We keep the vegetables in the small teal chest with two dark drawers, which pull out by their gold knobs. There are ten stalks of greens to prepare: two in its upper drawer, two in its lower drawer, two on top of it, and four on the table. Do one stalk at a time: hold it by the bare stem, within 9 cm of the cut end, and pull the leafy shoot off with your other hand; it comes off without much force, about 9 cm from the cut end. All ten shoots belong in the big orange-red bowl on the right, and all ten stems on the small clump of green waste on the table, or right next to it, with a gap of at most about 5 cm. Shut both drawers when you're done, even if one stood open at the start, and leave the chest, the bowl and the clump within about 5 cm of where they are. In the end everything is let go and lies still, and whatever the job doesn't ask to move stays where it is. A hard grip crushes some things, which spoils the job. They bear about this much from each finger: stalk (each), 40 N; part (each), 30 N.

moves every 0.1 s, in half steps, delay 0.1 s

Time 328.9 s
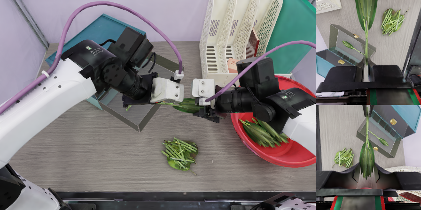C559 R525630322422555528511468594044 L491626325544588518489525404006

R500498500502500500488
R500498500502500500494
R500498502500500500494
R510498499500500500494
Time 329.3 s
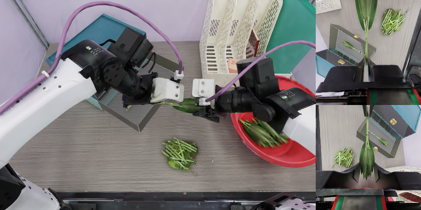C559 R525630322422555528511468594043 L491626325544588518489525404006

R518498498502500500504
R522498497
R528498495
R532498494
R527500491 L494502500
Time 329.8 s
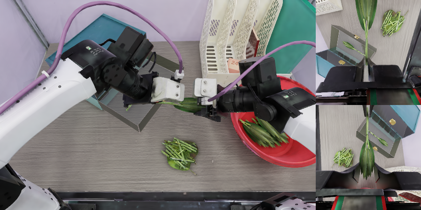C559 R526629322421554528511467594043 L492626325545587518489526404006

R528500489 L491502498
R528500487 L493502498
R525498485
R518498483
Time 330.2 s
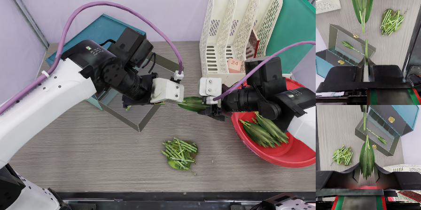C559 R529630323422555530512467594043 L491626324544588517489524404006

R510498483 L501498504
R504498483 L503498503
R504496483 L503498503
R504496483 L503498503
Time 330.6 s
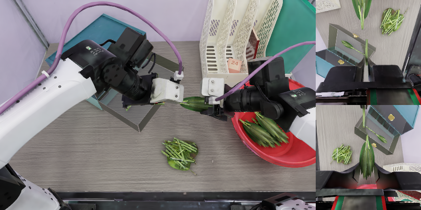C559 R531630323422555530513466593043 L491626324543588517489524404006

R504496483 L503498503
R502496485 L503498503
R501498489 L503498503
R499500494 L503498503
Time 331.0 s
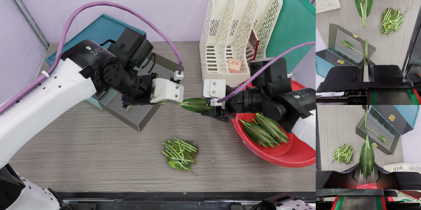C559 R531629321422555529511467594043 L491626324543588517489524404006

L503498503
L503498503
L503498503
hold
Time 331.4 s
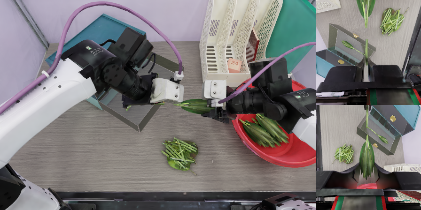C559 R531629321422555528511467594043 L491626324544588517489524404006

hold
hold
hold
R528502503494512501500 L508508490
R555500507488524501500 L514518480498502500500
